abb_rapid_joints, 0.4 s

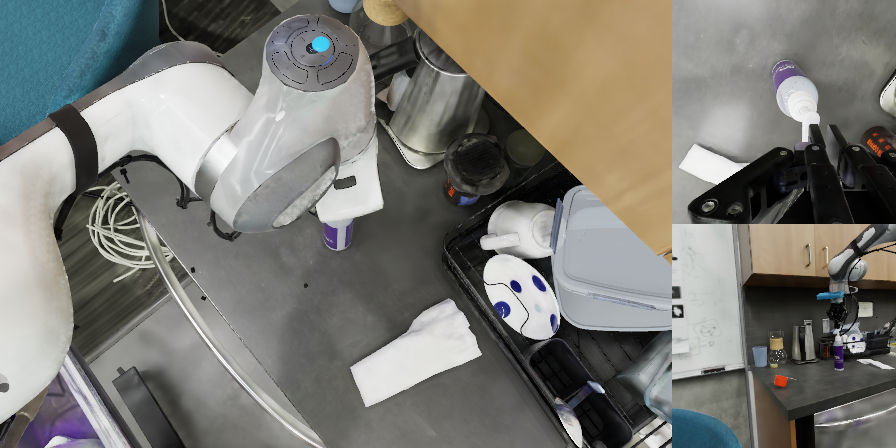R joints -7 -2 13 -117 -1 121 78, 567 56 233, 9 0 -100, 94 32 9, 11. Camera 394 -145 952, 18 22 -96, 78 -63 0
MoveAbsJ [-6.9,-1.7,12.9,-116.9,-1.4,120.8,78.1], vmax, fine, tool0;
g_MoveTo 10.6;

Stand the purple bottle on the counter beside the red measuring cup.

MoveAbsJ [-6.9,0.0,12.9,-115.9,-1.1,118.4,77.4], vmax, fine, tool0;
g_MoveTo 55.1;
